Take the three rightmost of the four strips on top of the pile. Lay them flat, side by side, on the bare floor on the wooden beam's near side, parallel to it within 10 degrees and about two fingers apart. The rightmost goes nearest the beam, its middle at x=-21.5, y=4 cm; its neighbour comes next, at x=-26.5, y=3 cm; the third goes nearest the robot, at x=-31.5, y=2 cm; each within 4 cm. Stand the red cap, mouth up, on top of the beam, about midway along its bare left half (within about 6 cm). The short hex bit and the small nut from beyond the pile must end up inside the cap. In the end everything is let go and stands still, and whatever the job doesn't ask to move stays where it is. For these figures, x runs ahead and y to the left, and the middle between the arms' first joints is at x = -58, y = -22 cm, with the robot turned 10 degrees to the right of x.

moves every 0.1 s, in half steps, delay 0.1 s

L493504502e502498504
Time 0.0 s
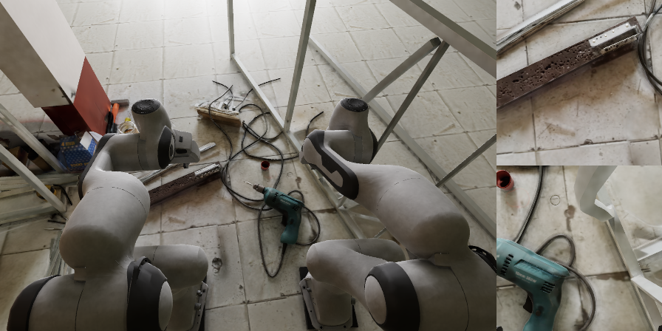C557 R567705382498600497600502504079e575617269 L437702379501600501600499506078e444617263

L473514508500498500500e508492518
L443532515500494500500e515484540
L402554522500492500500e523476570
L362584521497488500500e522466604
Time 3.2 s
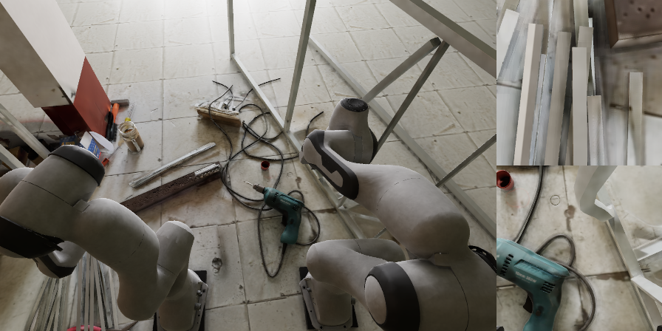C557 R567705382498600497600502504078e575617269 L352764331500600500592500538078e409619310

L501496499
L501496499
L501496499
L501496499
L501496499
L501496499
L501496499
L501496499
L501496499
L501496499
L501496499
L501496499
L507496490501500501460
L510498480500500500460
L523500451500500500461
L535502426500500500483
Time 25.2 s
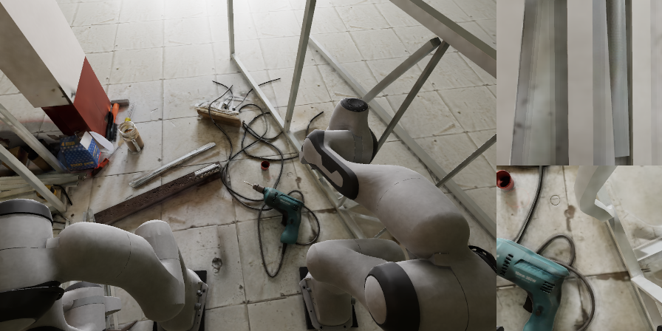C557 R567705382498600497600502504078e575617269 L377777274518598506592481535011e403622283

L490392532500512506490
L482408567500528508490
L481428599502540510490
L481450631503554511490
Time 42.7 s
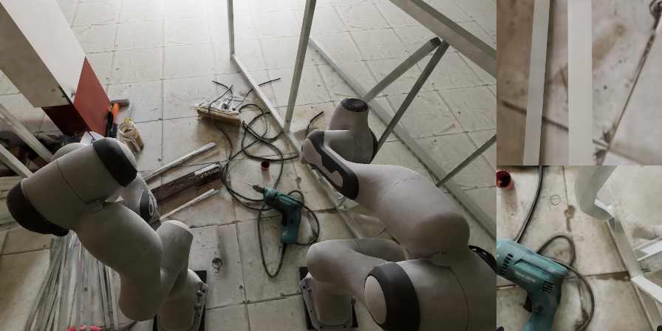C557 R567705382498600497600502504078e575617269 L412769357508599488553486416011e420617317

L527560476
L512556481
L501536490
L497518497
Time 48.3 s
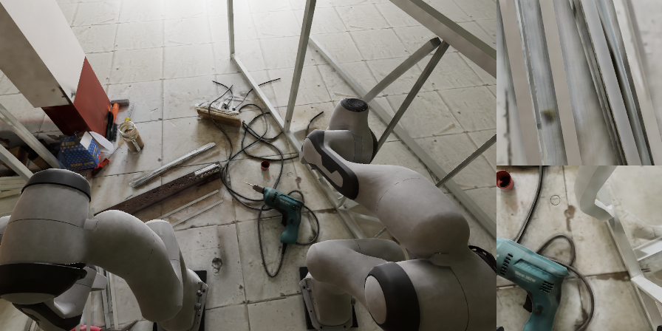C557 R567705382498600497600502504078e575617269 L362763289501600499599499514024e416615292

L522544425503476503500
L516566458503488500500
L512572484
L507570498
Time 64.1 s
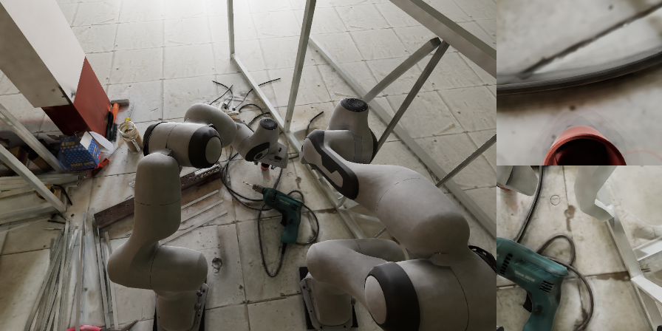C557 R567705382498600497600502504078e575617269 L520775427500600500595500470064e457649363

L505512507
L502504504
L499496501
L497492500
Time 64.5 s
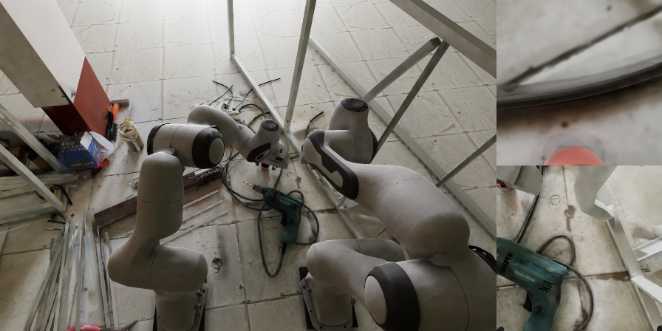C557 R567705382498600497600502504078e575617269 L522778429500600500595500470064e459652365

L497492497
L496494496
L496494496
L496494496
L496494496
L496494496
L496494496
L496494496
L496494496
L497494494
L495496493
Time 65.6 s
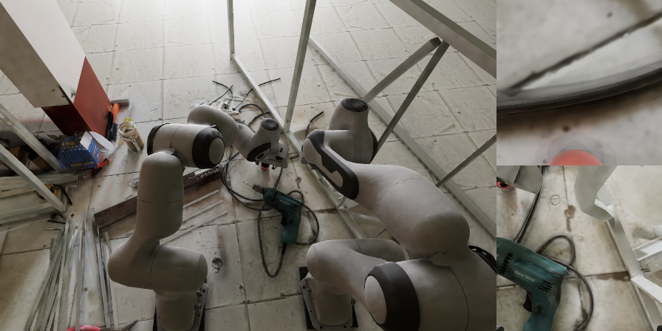C557 R567705382498600497600502504078e575617269 L522777429501600500595500470064e459652365

L495498493
L497500494
hold
hold
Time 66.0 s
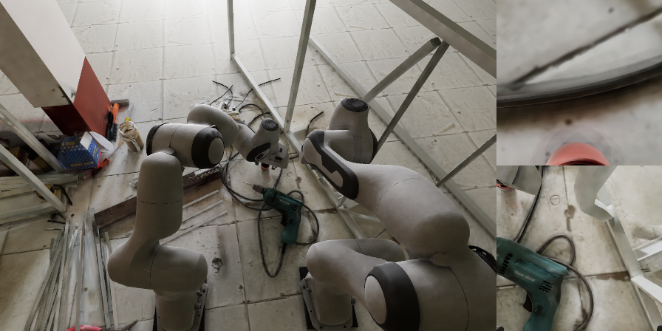C557 R567705382498600497600502504078e575617269 L521777429500600500595500470064e459651364

hold
hold
L501500501500500500466
L501500501500500500466
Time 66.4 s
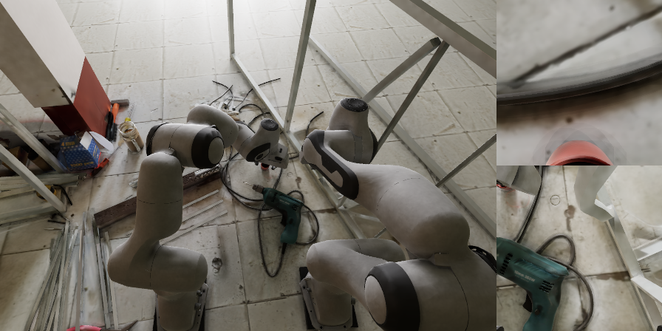C557 R567705382498600497600502504078e575617269 L521777428500600500595500470057e459651364

L501500501500500500480
L501500501500500500492
L501500501500500500491
L501500501500500500491
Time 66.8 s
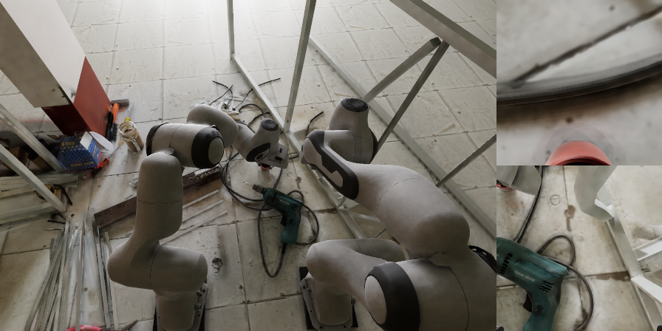C557 R567705382498600497600502504078e575617269 L521777428500600500595500470039e458650364

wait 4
L501490501
L501480501500498500490
L500448500500492500490
L496422499500488500490
L474398487499482499490
L451386474499476499490
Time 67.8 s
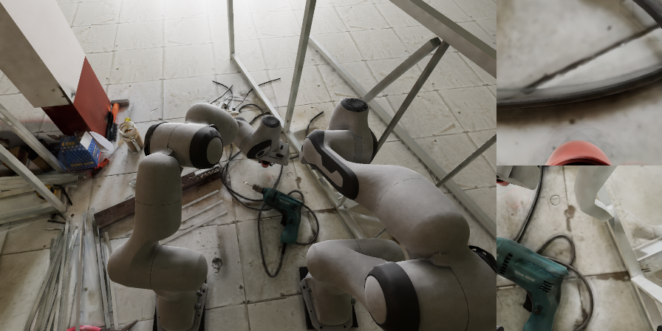C557 R567705382498600497600502504078e575617269 L521771430499600501596501473039e457647362

L409404455499474499490
L377428439499472499490
L353460426496472499490
L343482423498472496490
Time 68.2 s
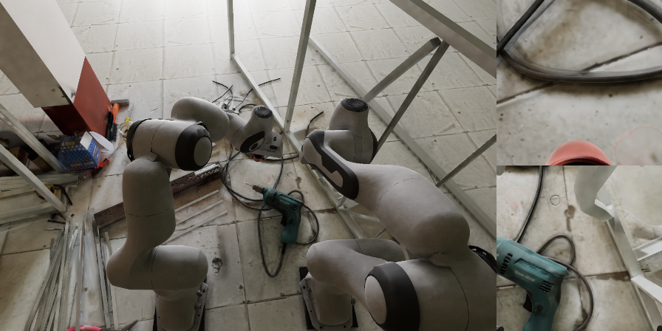C557 R567705382498600497600502504078e575617269 L509757427498600501599502484039e452635354

L343492420500474494490
L345496421500474494490
L348494424500476494490
L348490429503476494490
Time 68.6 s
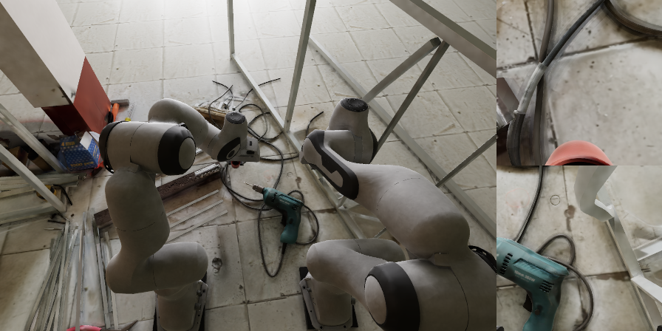C557 R567705382498600497600502504078e575617269 L485757417498600499600502498039e444626344

L348488432504478496490
L347488434504478496490
L347488434504478496490
L345488435506478497490
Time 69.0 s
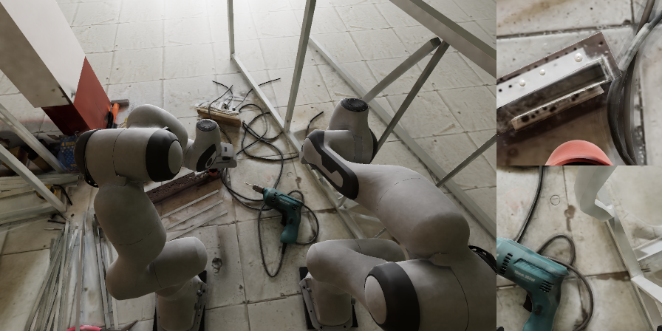C557 R567705382498600497600502504078e575617269 L462757407499600498600501509039e438621335

L346488438506476497490
L346488438506476500490
L347488439506476500490
L346490441506478500490
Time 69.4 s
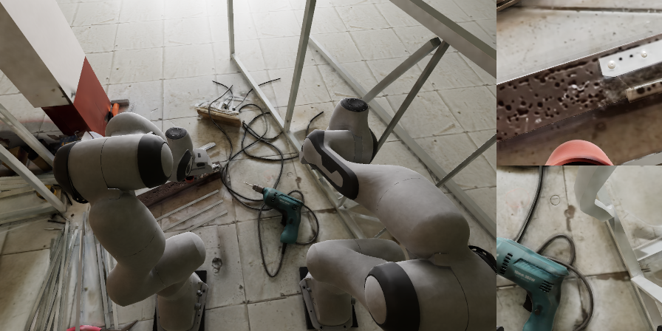C557 R567705382498600497600502504078e575617269 L438757398499600497598501521039e435617327

L347490442507478498490
L347490442507478498490
L347492445507476498490
L347492445507476501490
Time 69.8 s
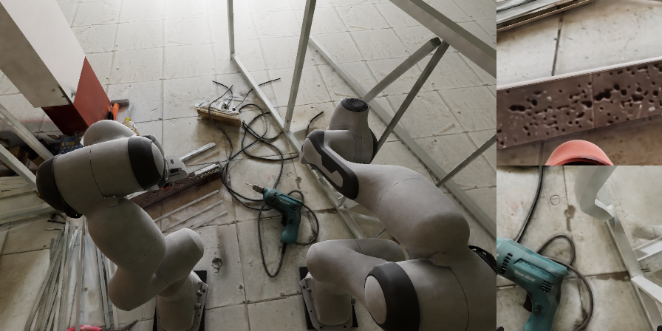C557 R567705382498600497600502504078e575617269 L414756389500600497594501533039e431616322

L350492448507478501490
L356494450507478501490
L379506460506482500490
L400516474506482500490
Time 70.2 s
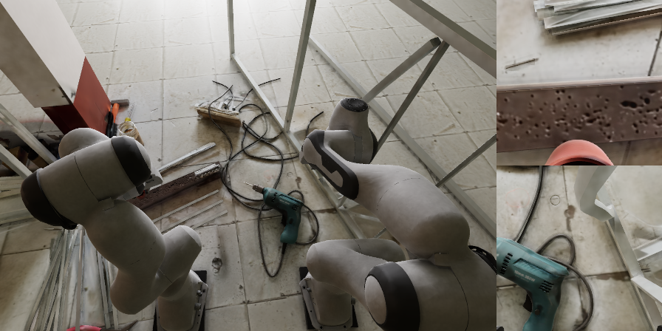C557 R567705382498600497600502504078e575617269 L392756379500600498590501544039e426615318

L430534491506490500490
L451550504506496500490
L467566510
L474578514
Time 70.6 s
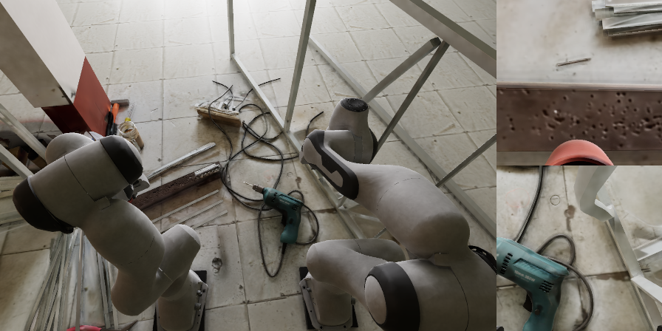C557 R567705382498600497600502504078e575617269 L382757374499600499587502549039e422616318

L478574515
L484568518
L485550519
L487534520
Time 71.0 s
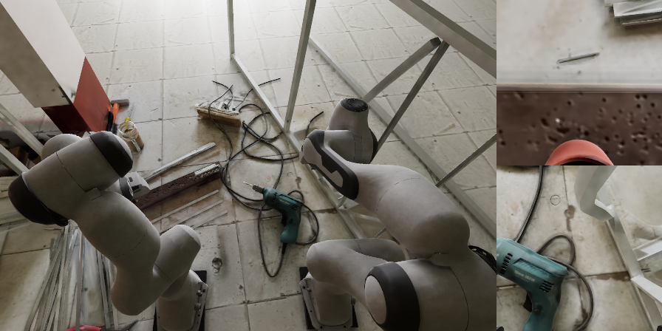C557 R567705382498600497600502504078e575617269 L381765373500600499587501549039e416620323

L485522519
L487516518
L485514516
L489516512
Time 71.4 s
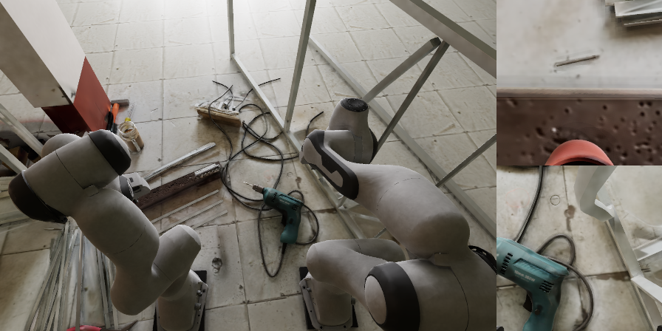C557 R567705382498600497600502504078e575617269 L381767375500600500587500549039e414622325

L492514509
L496510504
L499504501
hold
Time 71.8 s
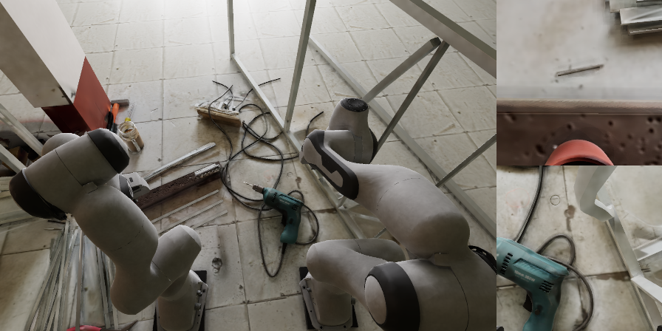C557 R567705382498600497600502504078e575617269 L379769376500600500587500549039e412623327

L501494499
L501494499
L501494499
L501494499
L501494499
L501494499
L501494499
L501494499
L501494499
L501494499
L501494499
L501494499
L503496497
L503498497
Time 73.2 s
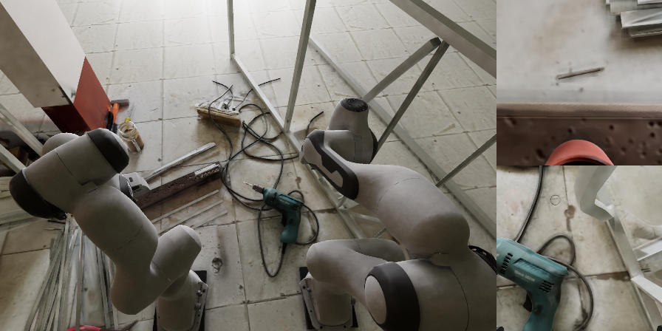C557 R567705382498600497600502504078e575617269 L379769376499600501587500549039e412623327

L504500496
L504500496
L504500496
L503500497
hold
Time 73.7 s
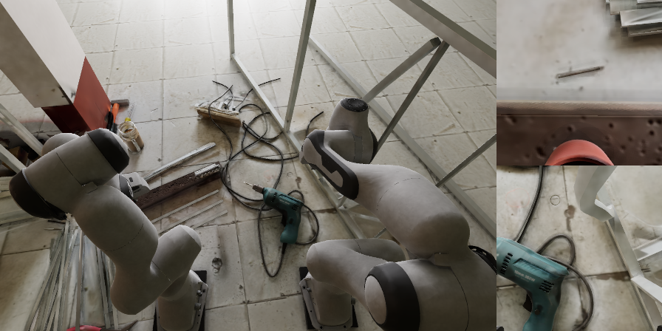C557 R567705382498600497600502504078e575617269 L379769376499600500587500549039e412623327

hold
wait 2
L500500500500500500518
L500500500499500499518
L500500500499500499514
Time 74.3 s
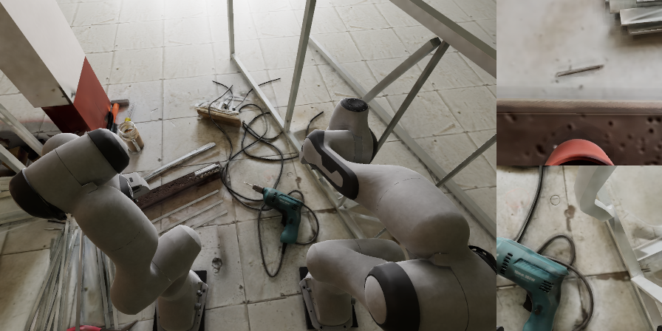C557 R567705382498600497600502504078e575617269 L379769376499600500587500549049e412623327

hold
hold
hold
hold
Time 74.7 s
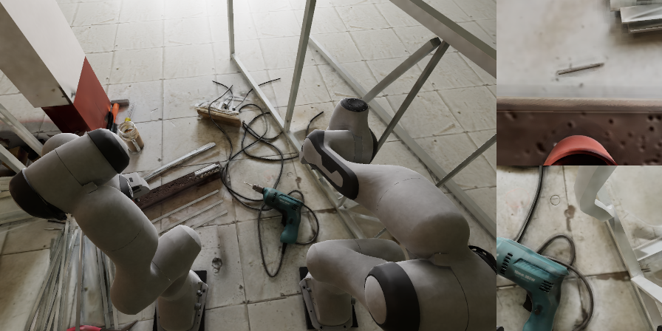C557 R567705382498600497600502504078e575617269 L380769376500600500587500549054e413623327

hold
L500490503
L499480501
L497454503
L497432500503496500500
L483424495503492500500
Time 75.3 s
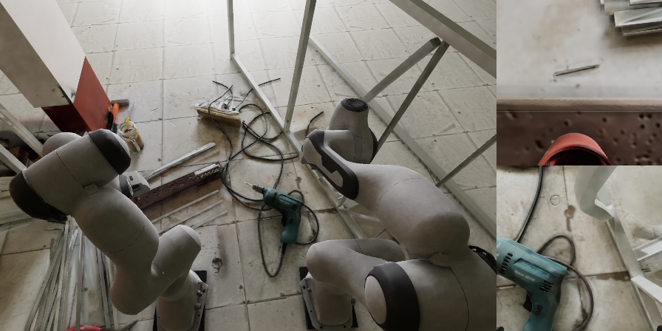C557 R567705382498600497600502504078e575617269 L380766376500600499587501549054e414621325

L472426486503492500500
L442452472503490500500
L416478462501490499500
L386504453503488497500
